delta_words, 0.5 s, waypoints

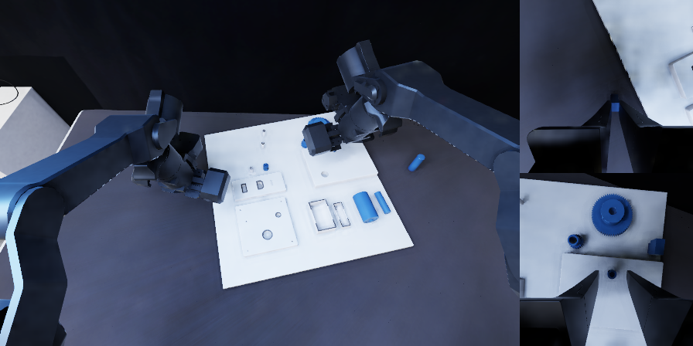R 160 482 379, -10 93 35, 96 -1 29, 32. L -168 504 274, 6 98 19, 97 -1 -26, 6. Camera 538, -3 85 53, 100 4 0

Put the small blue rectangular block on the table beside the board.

R right 1 down 9 tipaway 0 close 1 L down 5 tipaway 0 close 6
